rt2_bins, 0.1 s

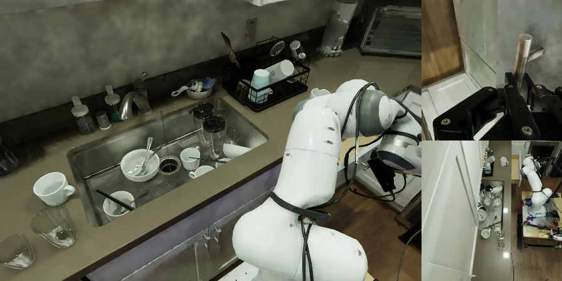R 130 -721 -122, 51 -37 -78, 83 -2 55, 13. Camera -89 264 705, 61 -40 -69, -55 -83 0

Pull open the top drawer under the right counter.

0 128 128 128 129 128 128 254
